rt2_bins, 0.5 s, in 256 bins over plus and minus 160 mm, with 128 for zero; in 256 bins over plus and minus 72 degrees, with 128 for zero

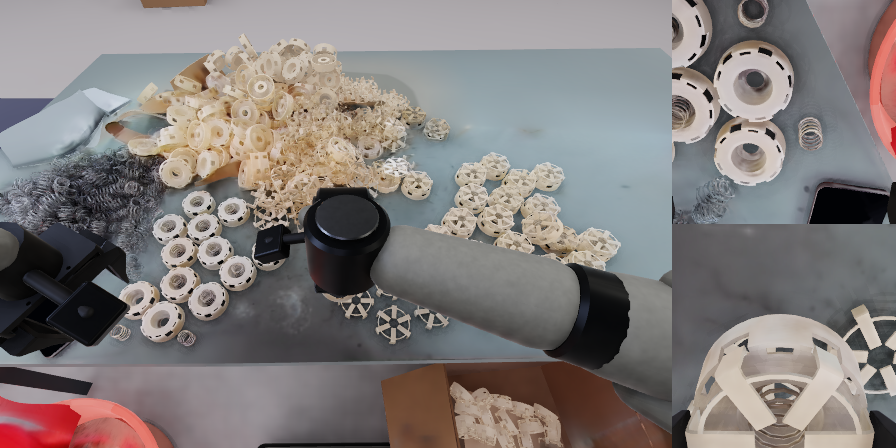R 430 -6 110, 0 1 -100, 100 0 0, 62. L 360 293 183, 0 0 -100, -88 47 0, 78. Camera 228 0 538, 57 -1 -82, -2 -100 0

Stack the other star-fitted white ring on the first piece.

0 116 26 128 128 128 128 96 128 128 128 128 128 128 32
